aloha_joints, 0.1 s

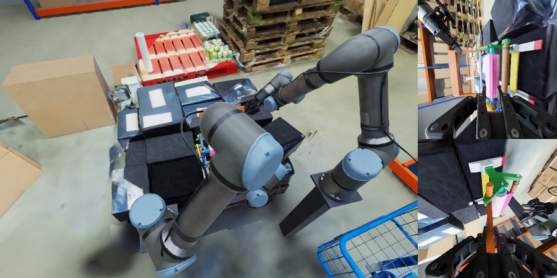R joints -69 -125 -113 -25 144 126, 496 -120 293, -26 76 -59, -92 1 40, 20. L joints -157 -128 -113 -173 -146 222, 261 6 241, 89 -1 -46, -46 0 -89, 29. Camera -264 245 1146, 59 -12 -79, -22 -98 -1
[-2.741, -2.228, -1.968, -3.013, -2.551, 3.881, 0.33, -1.208, -2.190, -1.977, -0.444, 2.519, 2.202, 0.23]

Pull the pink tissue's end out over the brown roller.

[-2.711, -2.236, -1.971, -2.970, -2.531, 3.923, 0.33, -1.208, -2.190, -1.977, -0.444, 2.519, 2.202, 0.23]
